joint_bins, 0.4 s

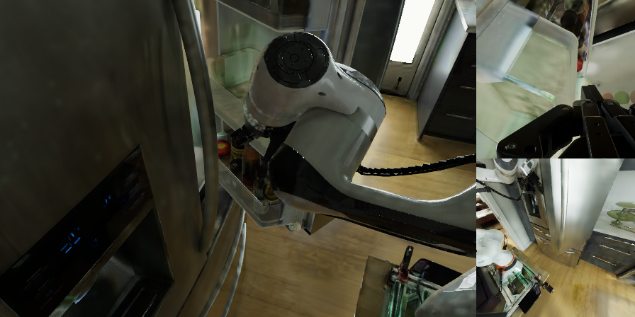R joints -38 -37 31 -127 -11 121 24, 480 -85 629, 34 -52 -78, 54 79 -29, 2. Camera 272 430 1066, 32 -66 -68, -90 -44 0

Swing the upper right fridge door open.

124 130 133 125 124 134 135 7
